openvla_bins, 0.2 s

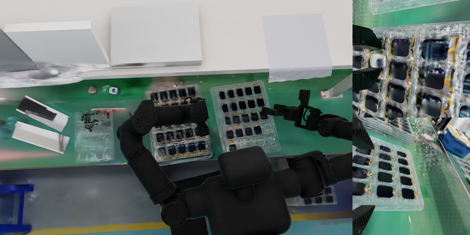R 450 -52 1499, -66 -23 71, 75 -13 65, 108. L 66 -44 1484, -11 -12 99, -97 25 -7, 39. Camera 1492, 0 -27 -96

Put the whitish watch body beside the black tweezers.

128 128 128 128 128 128 255 127 125 119 128 128 128 64
